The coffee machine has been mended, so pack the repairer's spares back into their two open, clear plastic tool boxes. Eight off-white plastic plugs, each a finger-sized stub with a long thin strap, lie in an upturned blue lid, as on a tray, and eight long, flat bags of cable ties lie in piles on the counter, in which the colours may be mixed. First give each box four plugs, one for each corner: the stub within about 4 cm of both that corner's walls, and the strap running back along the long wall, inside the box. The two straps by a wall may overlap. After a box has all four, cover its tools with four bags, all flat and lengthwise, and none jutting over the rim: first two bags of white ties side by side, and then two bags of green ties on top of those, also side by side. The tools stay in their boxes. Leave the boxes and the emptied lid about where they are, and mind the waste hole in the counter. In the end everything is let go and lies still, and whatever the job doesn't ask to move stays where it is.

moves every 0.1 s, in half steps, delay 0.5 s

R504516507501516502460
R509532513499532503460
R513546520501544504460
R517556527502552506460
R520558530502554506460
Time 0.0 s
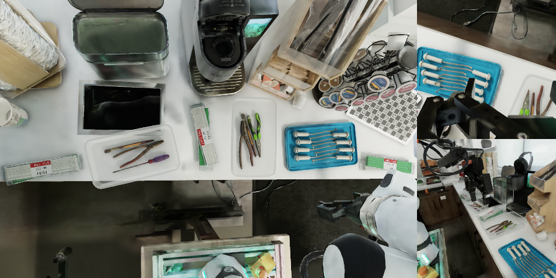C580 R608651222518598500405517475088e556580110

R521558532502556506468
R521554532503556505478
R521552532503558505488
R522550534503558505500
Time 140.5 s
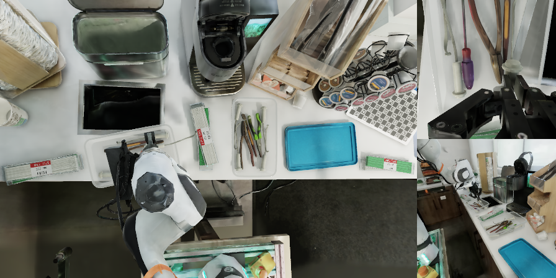C580 R486699255494596526482473595012e544576155

R409498495501502494490
R407506496501502494490
R407514501
R416518502
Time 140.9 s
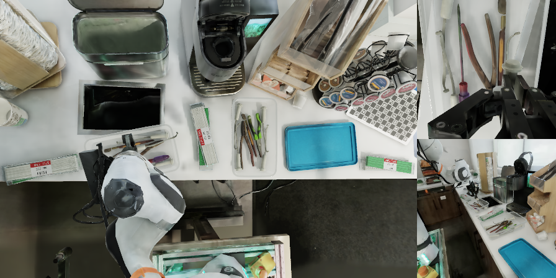C580 R469699253492596527480472594012e541578160

R439534509
R462542515501504494490
R480546518501504494490
R490532518504504495490
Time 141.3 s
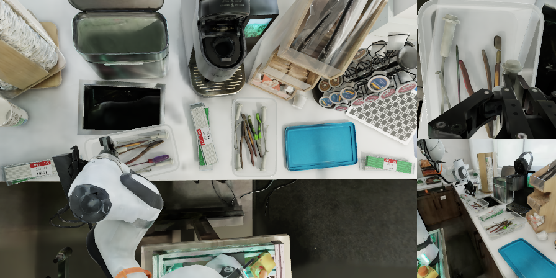C580 R457699252492596527479472594012e537580165

R493526519505504497490
R492518517506504498490
R491516515506504498490
R493514514506504498490
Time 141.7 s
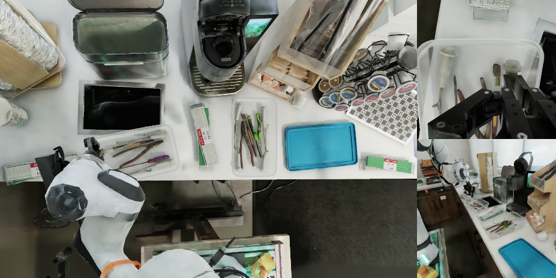C580 R448705251492596526478473594012e533583172

R492508513506502498490
R493508512
R496510512504502499490
R496512512504504499490
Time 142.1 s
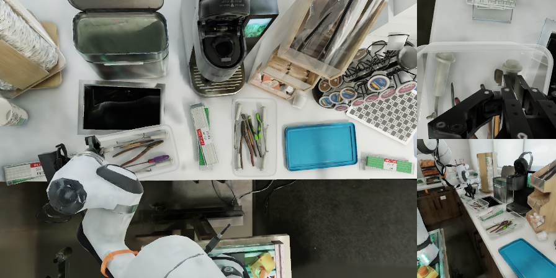C580 R447710252493597525478474594012e531586176

R498510511506504498490
R497504509506504498490
R497498509506502498490
R497494509506502498490
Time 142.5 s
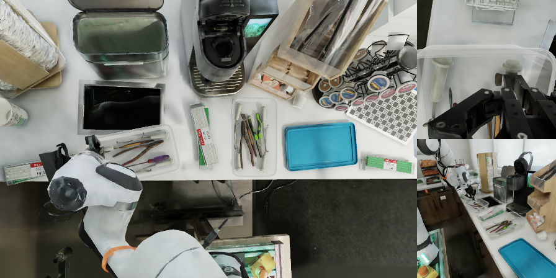C580 R446712253493597525478474594012e530587178

R497492509506502498490
R497494509506502498490
R497494507
R499496506
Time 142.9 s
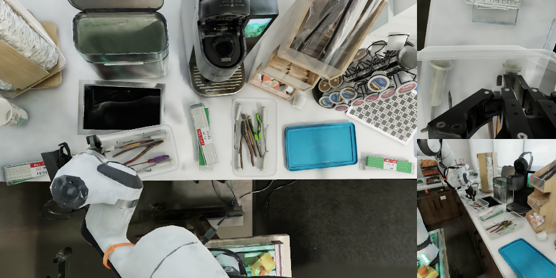C580 R446715253493597525478474594012e530588179

R501496504
hold
hold
hold
